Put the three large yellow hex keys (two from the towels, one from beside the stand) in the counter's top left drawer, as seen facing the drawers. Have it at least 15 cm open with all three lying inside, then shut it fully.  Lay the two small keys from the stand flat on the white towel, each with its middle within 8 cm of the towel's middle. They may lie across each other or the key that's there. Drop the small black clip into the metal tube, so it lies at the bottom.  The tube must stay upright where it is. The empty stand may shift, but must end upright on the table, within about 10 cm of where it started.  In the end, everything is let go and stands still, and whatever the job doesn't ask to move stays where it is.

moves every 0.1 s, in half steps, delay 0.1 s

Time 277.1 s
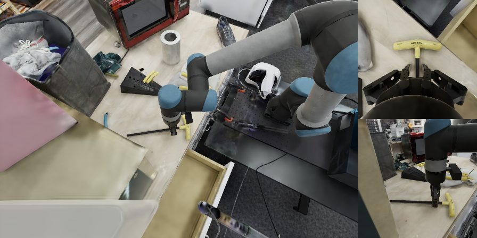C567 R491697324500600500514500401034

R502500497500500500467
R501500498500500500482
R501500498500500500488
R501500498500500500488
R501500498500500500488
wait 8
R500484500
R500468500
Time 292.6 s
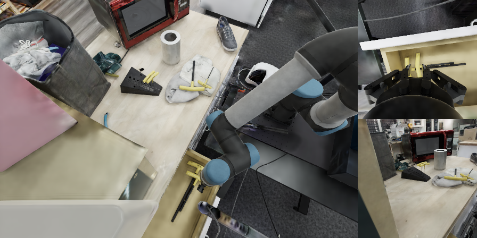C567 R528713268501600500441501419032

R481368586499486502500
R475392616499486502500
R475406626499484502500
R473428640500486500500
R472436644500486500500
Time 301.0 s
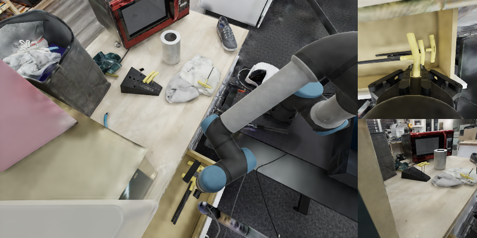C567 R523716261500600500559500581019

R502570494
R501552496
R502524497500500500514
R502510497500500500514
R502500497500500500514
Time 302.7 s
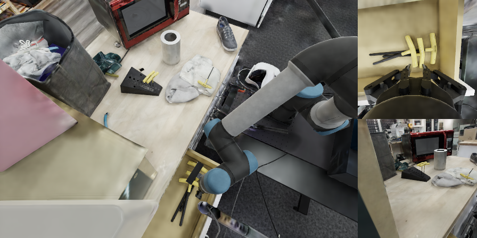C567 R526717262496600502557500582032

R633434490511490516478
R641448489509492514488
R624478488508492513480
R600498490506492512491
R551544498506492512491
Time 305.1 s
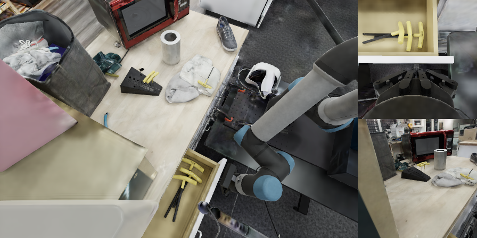C567 R547719266470594516548500588001

R397502557517500528499
R395502556515500526499
R395502556515502526499
R395502556515500526499
R405502553514500525499
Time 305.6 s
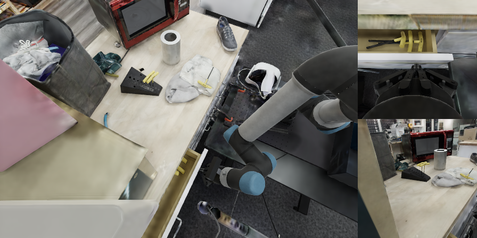C567 R523720279450582527548500588001

R410502550512500524499
R431502538508502519499
R444500531509502514499
R467500520505500506499
R474500515
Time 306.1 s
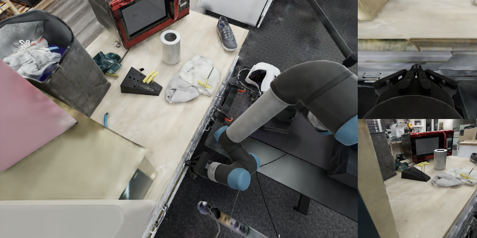C567 R507721287439572533548500588001

R483500510
R484498508
R490498507
R492498507
R495500504
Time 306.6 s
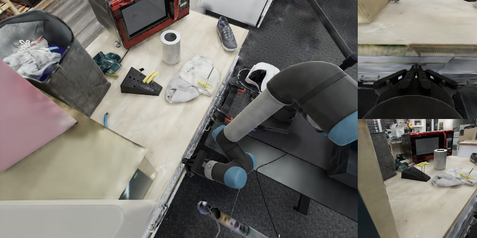C567 R505721289438571534547500588001

R495500504
R495500504
R495498504
R498498503
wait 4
R497500500
hold
hold
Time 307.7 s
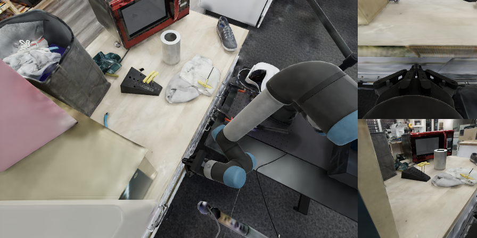C567 R504721289438571534548500588001

hold
R499500502
hold
hold
R498500499
R497500500
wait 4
R499500502
hold
R497500500
R500500500
hold
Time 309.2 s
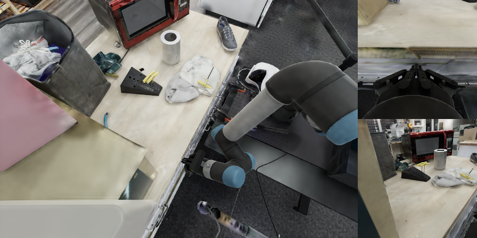C567 R503721290438571534548500588001

hold
R496500499
R496500499
hold
hold
hold
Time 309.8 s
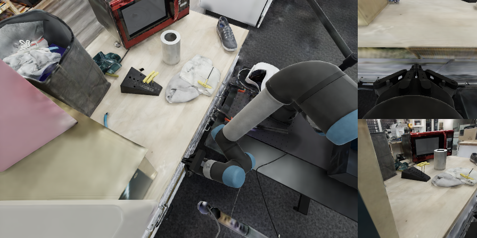C567 R503720290438571534548500588001

R508490496
R518478493
R540446490
R556420489
R551384506500502503514
R534366521502504507505
R509356544503506510507
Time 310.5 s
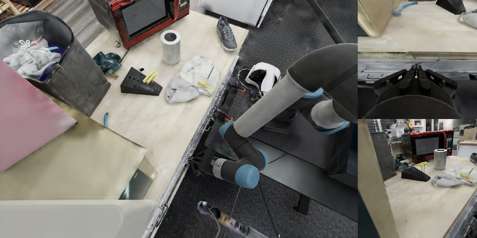C567 R511705290438570535548499588007

R496360555503506510495
R478376579503508510506
R473388592504508511500
R461418616504508511506
R453438625504508511500
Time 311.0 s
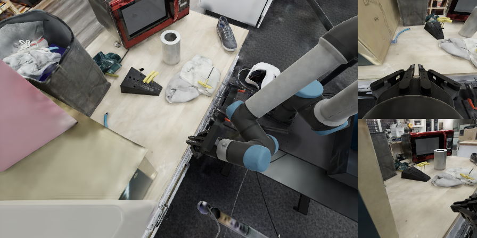C567 R508677306435564540553501585012

R445470636503508510505
R445484636503506510500
R444498638503506510505
R442502637503506510500
R442506637504506508505
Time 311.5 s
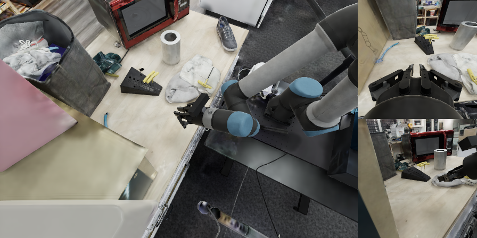C567 R495670336432558545558504582019

R442506637504506508500
R438510629504506508505
R435516624503506510500
R433528600501504506500
R434536581
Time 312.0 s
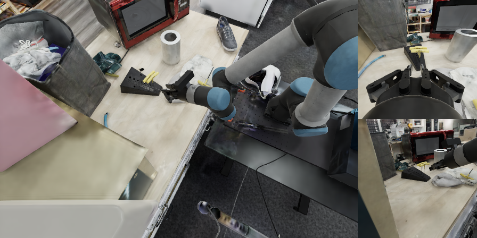C567 R482673365431552551562506579025

R448532549
R463526532
R483512512
R492506504
hold
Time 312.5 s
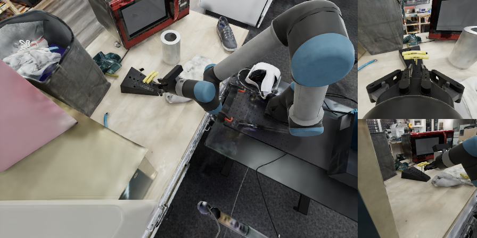C567 R473678375431551551562506578025

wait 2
R489510504
R476518512500498497500
R468524519
R470522520
R483516512
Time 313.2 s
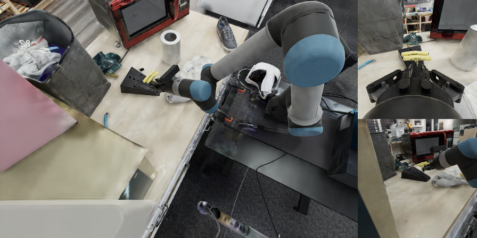C567 R469681377431552550561505579025

R494508505
R500502500498500499475
R500500500498500499475
R500500500498500499477
R500498500500500500492
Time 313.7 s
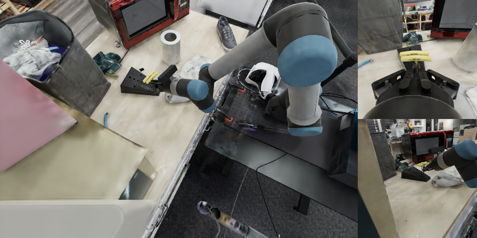C567 R467682378431553550561505579006

hold
hold
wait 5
R496498502499500492496
R492496501498500483496
R492480501498500486496
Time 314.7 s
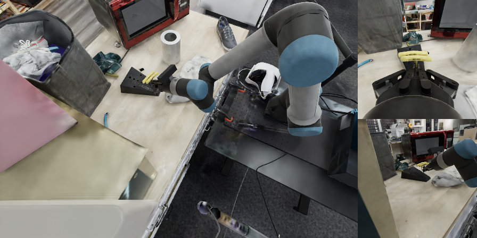C567 R467682379433555550561504579005

R497468500500500493496
R501460498
R501460498
R500474497
R500486497
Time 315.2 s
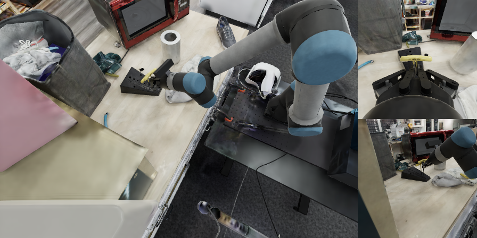C567 R466676379436559550562501579005

hold
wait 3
R512494491
R524488485
R544478488499490482496
R556472495499478462496
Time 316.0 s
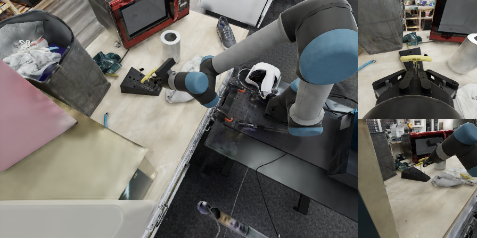C567 R469673377436559549561500579005

R569468512497464438496
R576474522497460430496
R579484534496458425496
R581492536495458426496
R581500538496458425496
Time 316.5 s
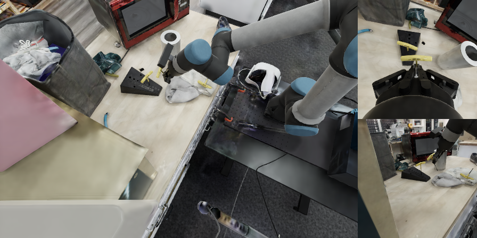C567 R485668381461586533532479592005

R583506540495458426496
R582510541496458425496
R583510542496458425496
R583512542496456425496
R582514544496456425496
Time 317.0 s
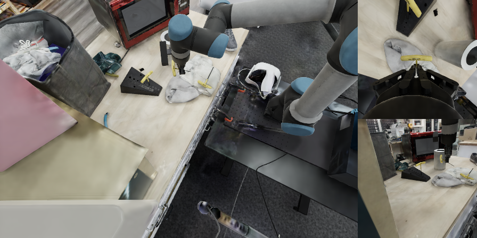C567 R504669389507597525485476596004

R573520542495458426496
R567526540495460426496
R556538535496470445496
R546546532499480462496
R534562528499492484496
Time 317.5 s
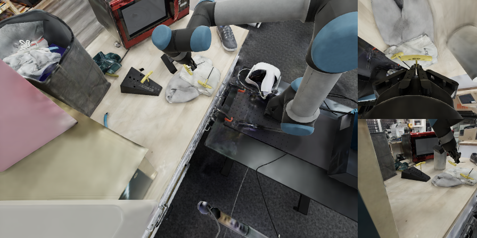C567 R519674397547583530450496587004

R527574528500496493496
R519570522
R512558517
R506532509498500499518
R504518505498500499518
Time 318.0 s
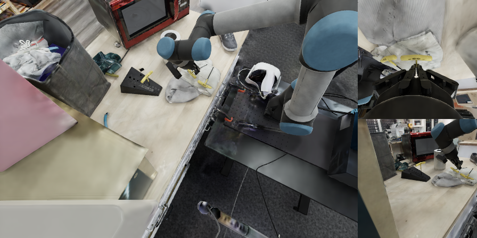C567 R523686402550581532447498585004

R503506502498502499518
R503506502498502499505
R503506502
R499504502
R500504500
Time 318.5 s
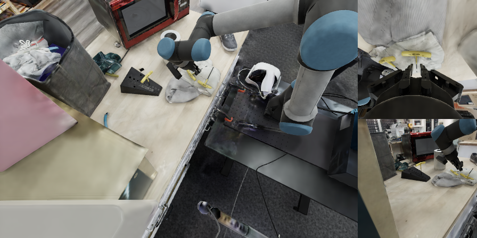C567 R524688402550581531448499585022

hold
hold
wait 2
R492488497
R488474493
R466446479
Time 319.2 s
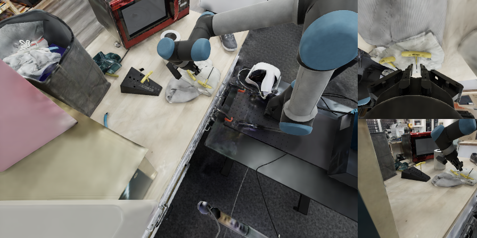C567 R523687402550581531448500585022

R449426464
R436432455505512524500
R439452454506524545500
R444476455508536566500
R445480456507538570500
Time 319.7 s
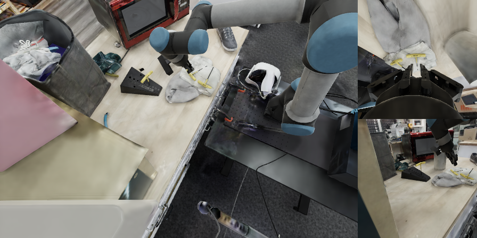C567 R512675395539587529457489590022

R446490455508538573500
R442490454508538573500
R442494451508538573500
R443492452508540573500
R443492452508540573500
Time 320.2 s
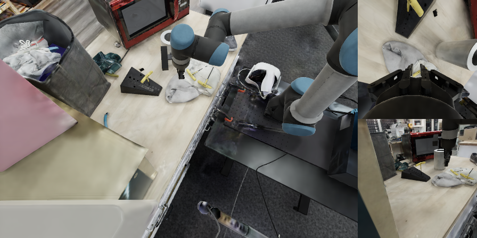C567 R499674386495596529499471596022

R443492452508540573500
R443492452508540573500
R445494454508540573500
R445496456509540572500
R447498460509540572500
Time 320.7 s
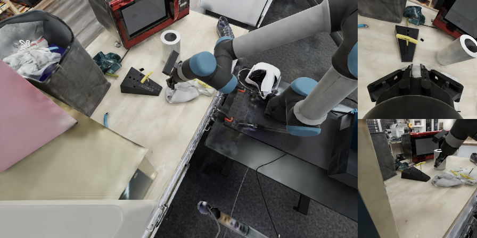C567 R486672376454578543544478587022

R450502470507538570500
R453506480507538570500
R442520497504526548500
R430528510502514527500
R440528520501502506500
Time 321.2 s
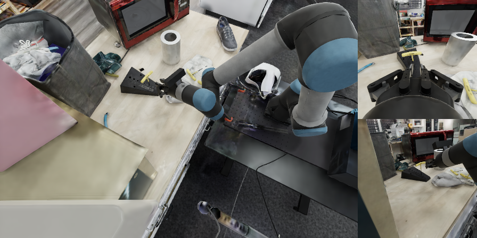C567 R474674372437548561571503570022

R460522520
R485512514
R492504507
hold
hold
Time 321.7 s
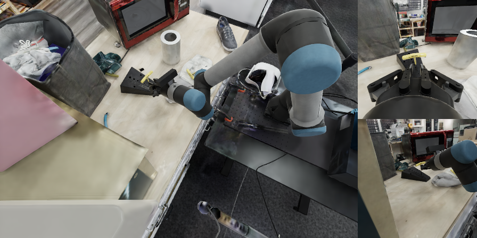C567 R467677376437547562571504570022

hold
R493502502502500497500
R485506506506500495500
R474512515509500492500
R467516520510500490500
R470516520506500492500
R480514517
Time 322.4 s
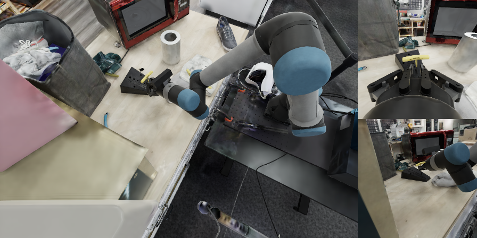C567 R463679378439547564571498570022

R492508511
R496504505
R500502500500500500478
R500502500500500500478
R500500500500500500480
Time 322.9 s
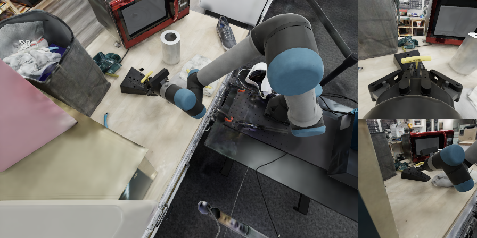C567 R461681380440547564571496570020

R500500500501500498494
R500500500501500498494
R500500500500500500494
hold
hold
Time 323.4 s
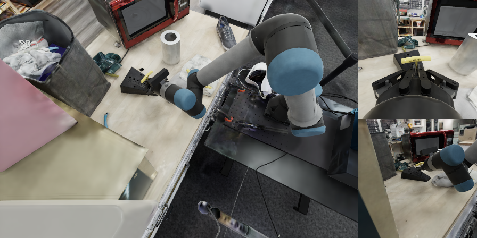C567 R461681380440547565571495570006

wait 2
R502500501495500504494
R504498505490500507494
R504482505491500506494
R503466502
R503452500
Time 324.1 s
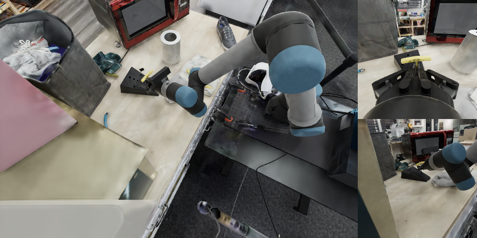C567 R461679381439548562571500570006

R503448500
R500464500
R500478500
R497492500
R498494499
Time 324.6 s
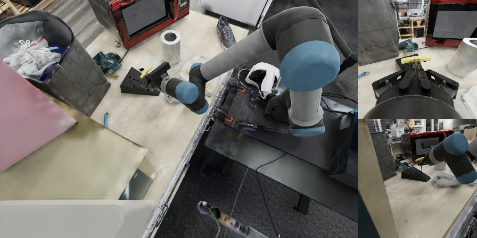C567 R462673381439549562571500570006

R498494499
R500496500
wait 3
R508490493
R515482486
R536470485500492487494
R553466490498484473494
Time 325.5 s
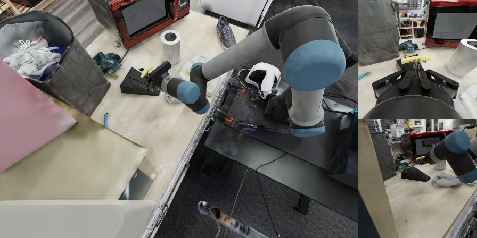C567 R463670379439549562571500570006

R572468507494470451494
R578476523494462438494
R583490540494458431494
R582500544496458432494
R582510547496458432494
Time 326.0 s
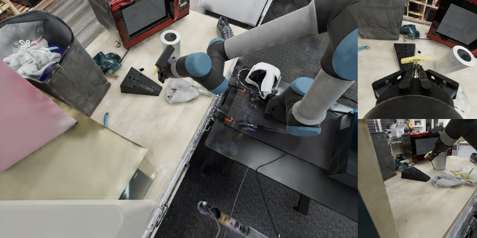C567 R479665383451574546547478586006

R583512550494458431494
R582514551494458431494
R582514551493458432494
R582514551493458432494
R580512553493458432494
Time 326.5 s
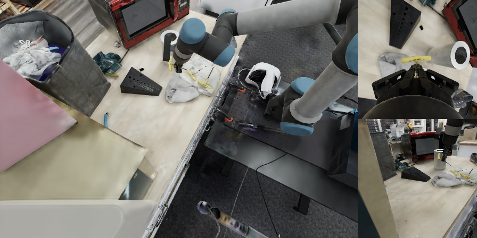C567 R498669393485594531502469595006

R580512553494458431494
R580516553494458431494
R571524548495460434494
R561530546495462436494
R547542540495474456494
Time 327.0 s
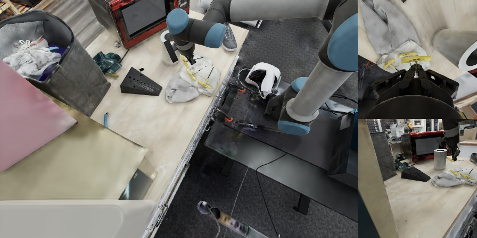C567 R515672404526592528458484590006

R541550536496484475494
R530564530498494493494
R522570527
R514564521
R511550516
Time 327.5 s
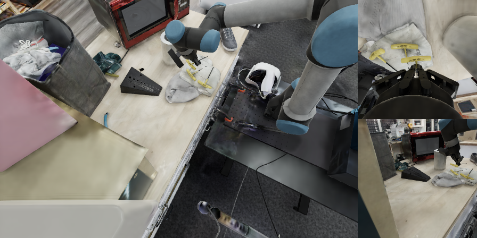C567 R522684411536588530448492585006

R506528509500500497516
R504514505500500497516
R503506502501500498516
R502504501500500500505
R502504501
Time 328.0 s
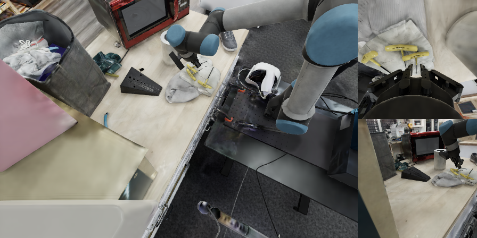C567 R523688412537588530448492585022

hold
hold
hold
R497490498
R492478494
R473446482
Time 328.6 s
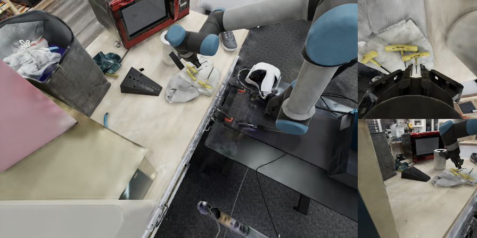C567 R523687412537588530448493585022

R459422472
R421420458494496508500
R396434452488492513500
R368464449481488518505
R361484448481488518505
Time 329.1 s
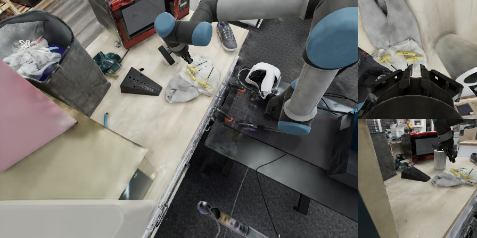C567 R508674405532591527446494584022

R356500459480486520508
R352500471480486520500
R351498498480486520506
R352500517480486520500
R362502541480486520505
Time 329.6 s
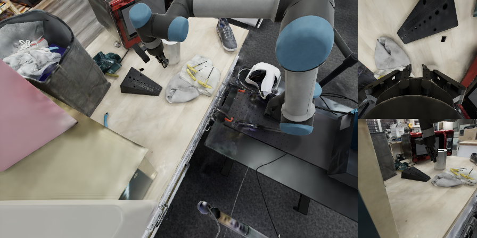C567 R476672400515598515438498579032

R366506555477486520500
R387528557480488517500
R406552549484490515500
R444580531491494508500
R466590519
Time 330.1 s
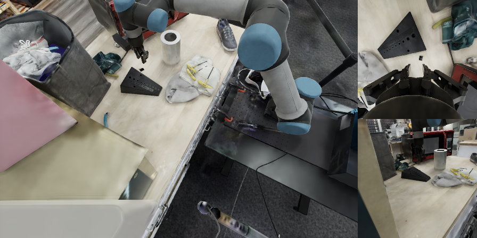C567 R450678411501600501431500573036

R488576506
R495556504
R500526500
R500514500
R500504500
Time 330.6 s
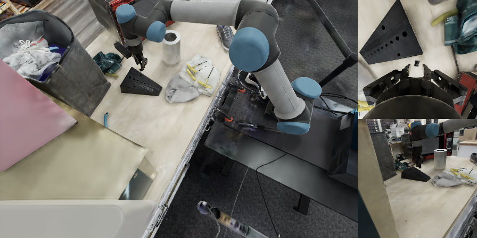C567 R447690412500600500431500572036

R500504500
R500504500
hold
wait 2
R500516500
R500530500
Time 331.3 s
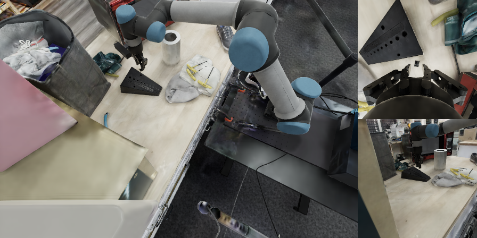C567 R447691412500600500431500572036

R500538500
R500534500500502500500
R500520500
R500510500
R500500500500500500464
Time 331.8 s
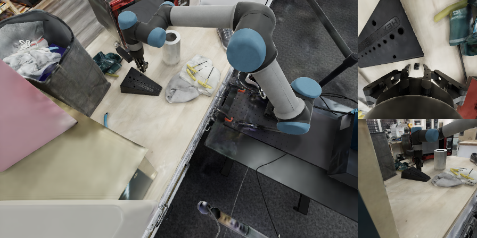C567 R447697412500600500431500573036

R500500500500500500464
R500500500500500500466
R500500500500500500482
R500500500500500500484
R500500500500500500484
